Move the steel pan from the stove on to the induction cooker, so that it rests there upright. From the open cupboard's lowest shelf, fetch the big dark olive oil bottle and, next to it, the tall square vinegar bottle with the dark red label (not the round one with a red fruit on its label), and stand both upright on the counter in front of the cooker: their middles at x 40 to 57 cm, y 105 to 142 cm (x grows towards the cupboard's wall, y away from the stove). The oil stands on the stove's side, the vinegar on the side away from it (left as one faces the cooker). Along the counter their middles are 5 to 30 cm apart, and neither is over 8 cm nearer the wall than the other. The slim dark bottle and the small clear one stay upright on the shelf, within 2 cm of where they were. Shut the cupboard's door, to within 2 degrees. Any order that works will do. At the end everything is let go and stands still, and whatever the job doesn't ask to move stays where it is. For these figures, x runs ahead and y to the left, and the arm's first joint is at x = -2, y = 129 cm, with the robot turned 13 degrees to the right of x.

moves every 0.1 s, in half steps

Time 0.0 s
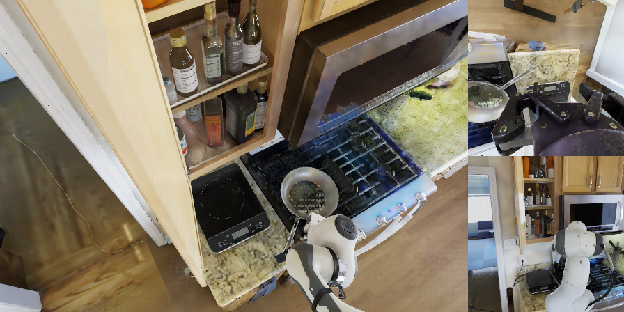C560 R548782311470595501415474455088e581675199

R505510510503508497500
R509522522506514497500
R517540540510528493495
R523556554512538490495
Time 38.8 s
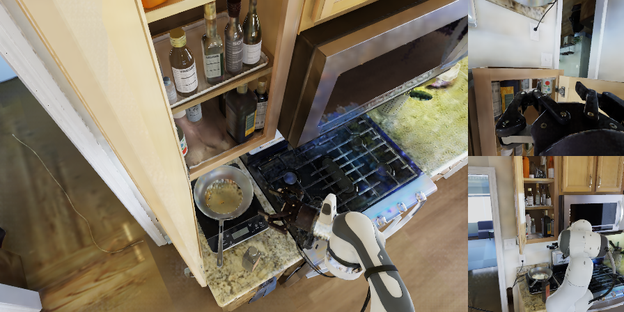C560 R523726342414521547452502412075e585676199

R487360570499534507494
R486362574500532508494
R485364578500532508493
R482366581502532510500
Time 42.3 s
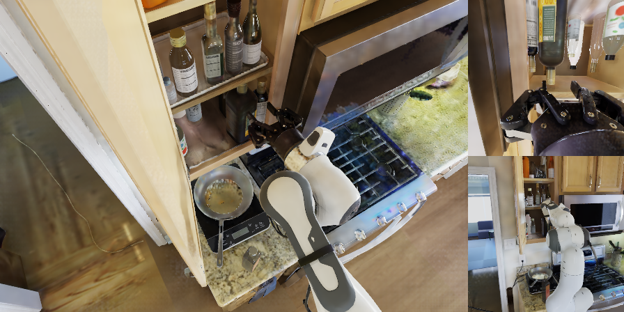C560 R516665380451514586413500450057e568676218

R463508578501524501500
R462506585503522503500
R464500586504522501500
R466492586504518501500
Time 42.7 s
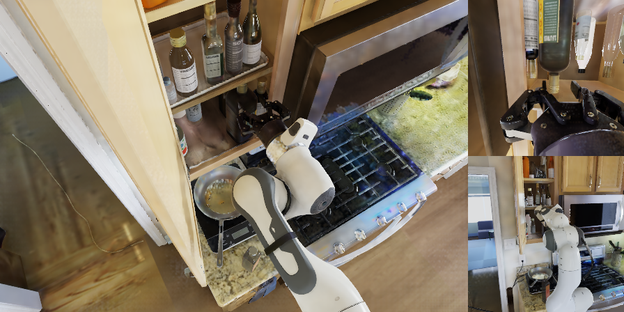C560 R511667390459515590409499459057e562679228

R465492585507514501500
R468490582507510501500
R469486578507508501500
R473484565507506501500
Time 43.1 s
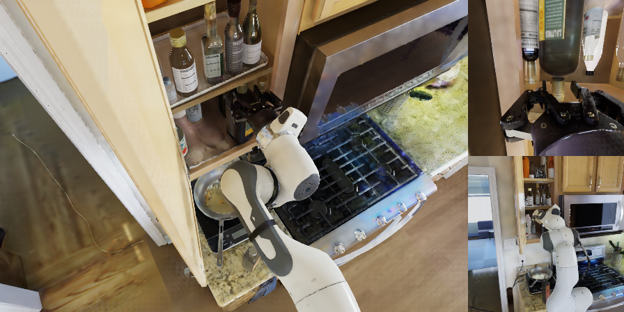C560 R508668400463515592407499463057e557684236

R472484553506502500500
R476484538506502500500
R480484525
R484486515
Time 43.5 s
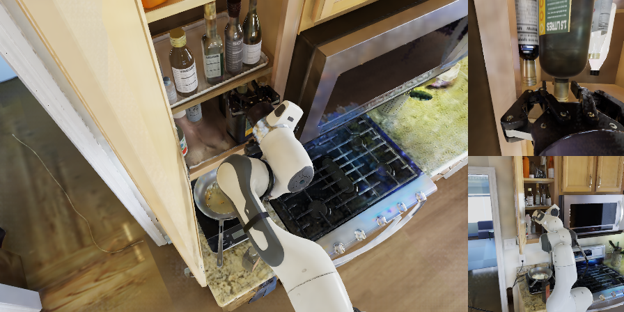C560 R506667404464514592407498464057e554686241

R485490510
R485492508503500497460
R486492506503500497460
R486494506503500497460
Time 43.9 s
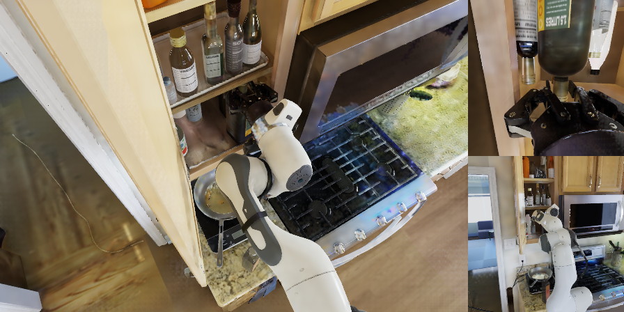C560 R505666405464513592407499464038e553687242

R490498505501500499460
R496500504501500499467
R499500501501500499469
R500500500500500500469
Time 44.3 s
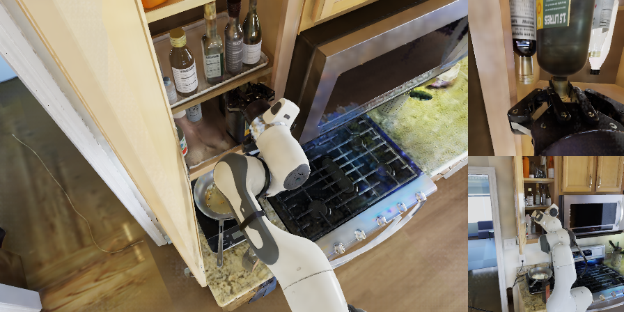C560 R504666406464513593407500464030e552688243

R500500500500500500469
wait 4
R500482500
R500462500
R496462496
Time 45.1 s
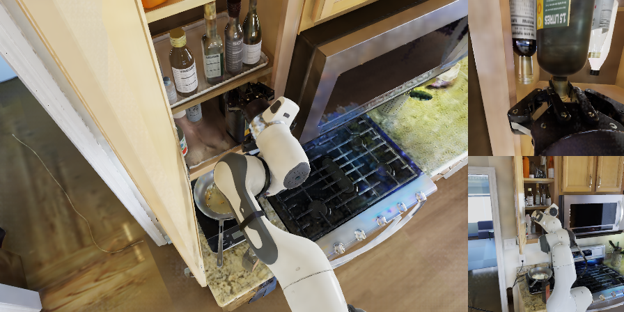C560 R504666406464515592407500464030e552688243

R494462492
R492466485
R491470481506500503490
R494470480504500504490
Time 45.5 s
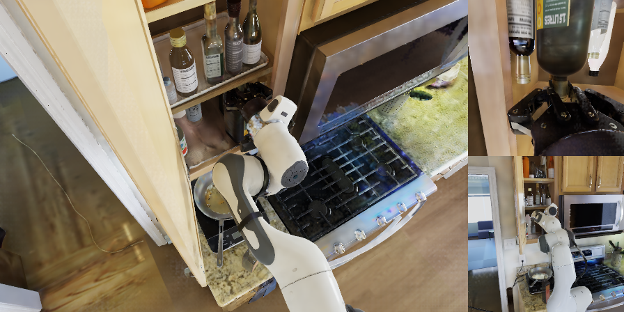C560 R503666406464515592407501464030e551688243

R496474480506500505490
R499478480506500505490
R502478480506500505490
R504478481504500504490
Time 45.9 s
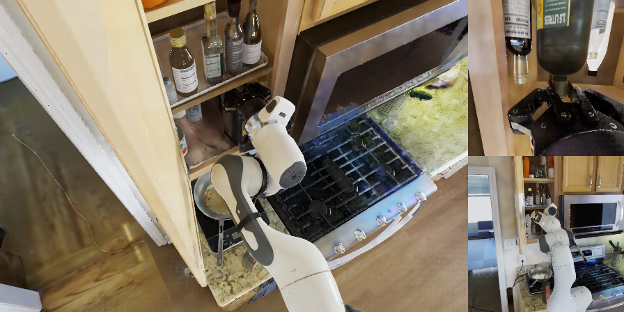C560 R502666405464515592407501464030e551688243

R504478481504500504490
R504478481504500504490
R504478481504500504490
R504478481504500504490
R504478481504500504490
R504480481
R504480484
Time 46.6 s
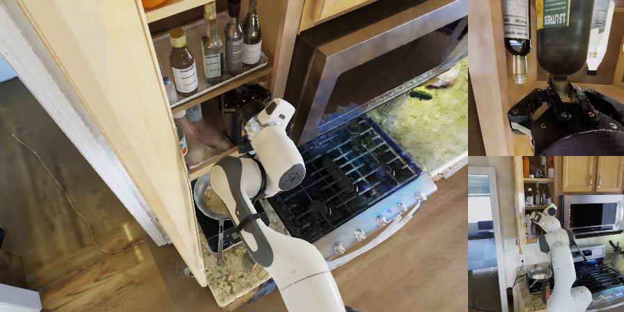C560 R502666405465514592407501464030e551688242

R504480487
R505478491
R506478497
R506482500
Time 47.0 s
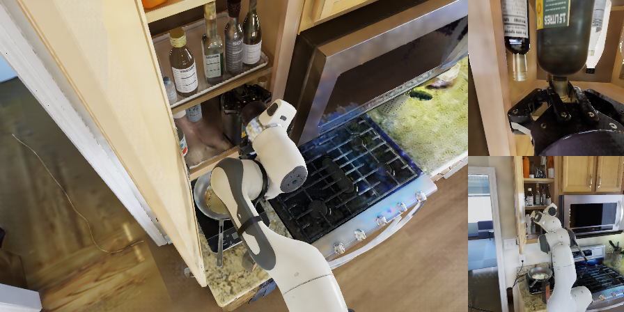C560 R502665403464514592407499464030e552687240

R503488503
R502494504
R500498506
R499498504
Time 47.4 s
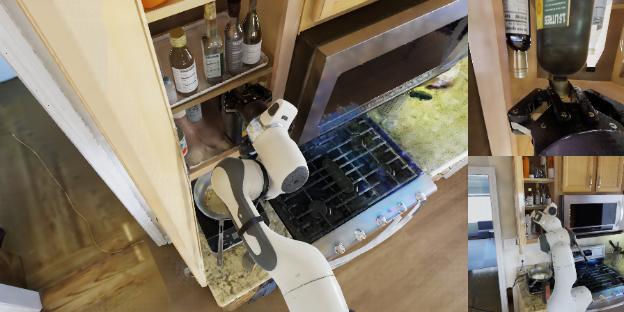C560 R502664402464513592407500464030e552687240

R499498504
R499498504
R499498504
R499498504
R499498504
R497498506
R497498506
R509498481501496501490
R521500460500492500490
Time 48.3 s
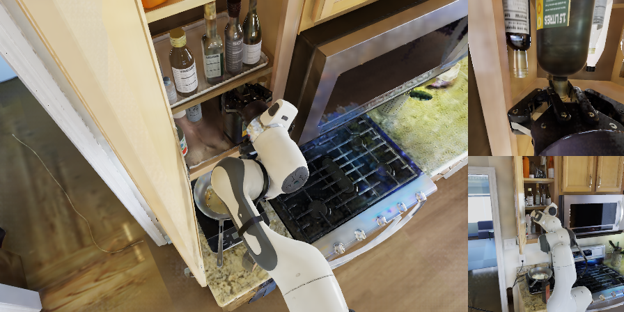C560 R502663402464513592407500464030e552687240

R533500432500488500490
R543502406499484499490
R544502391497482497490
R542504375496480496490
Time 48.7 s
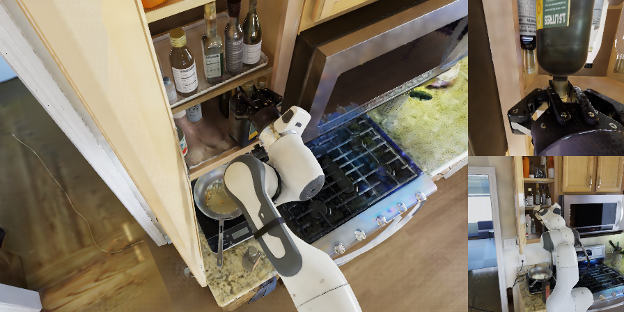C560 R509662396460510591409499459030e558682234

R538508368494478495490
R532510369494476495490
R530516367496472496490
R530526367494472497490
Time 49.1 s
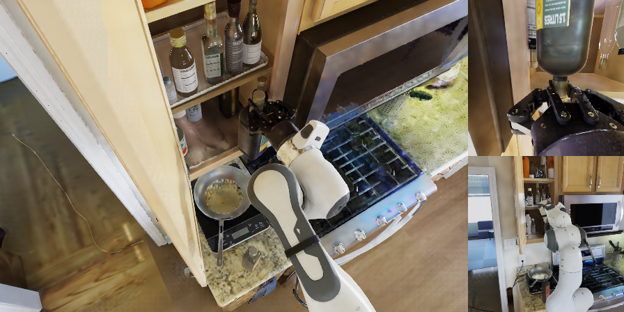C560 R515661383453510588412500453030e566677221

R531532370494472497490
R532552380494470497490
R531570387494466497490
R530582394496464499490
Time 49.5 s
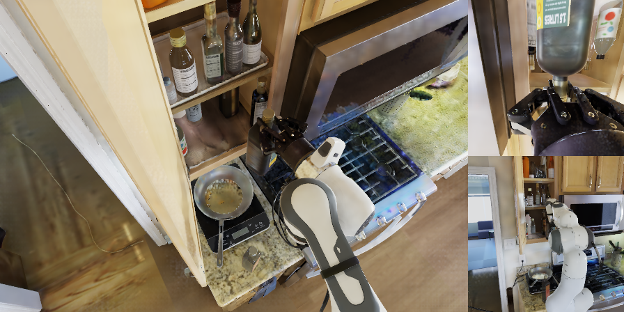C560 R521666371444511582417501444030e573675209

R525596406494464500490
R519600414496464502490
R513604419496462502490
R502578431496470504490
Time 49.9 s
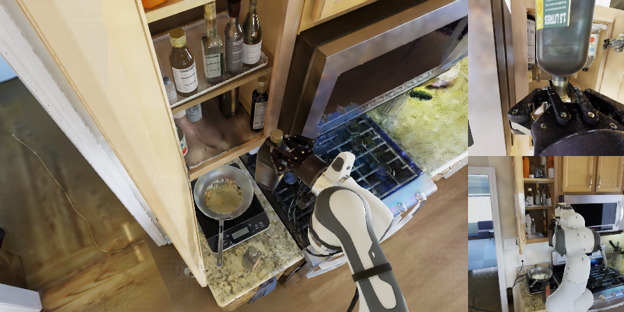C560 R527679365435513574425503434030e579675203

R499574431496470504490
R497572429497468506490
R499580425497464509490
R499562431497470509490
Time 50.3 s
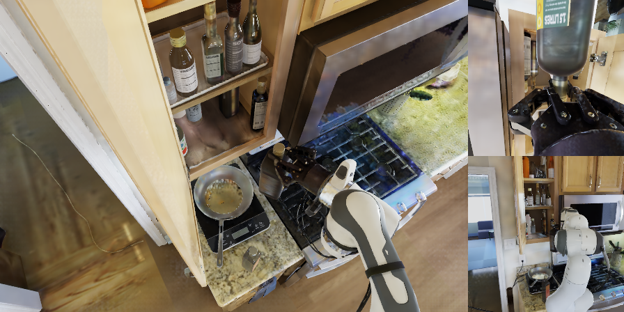C560 R530691361427515567433504426030e582675202

R502566431496470510490
R500568426496470510490
R500576424498466511490
R497560429495472512490
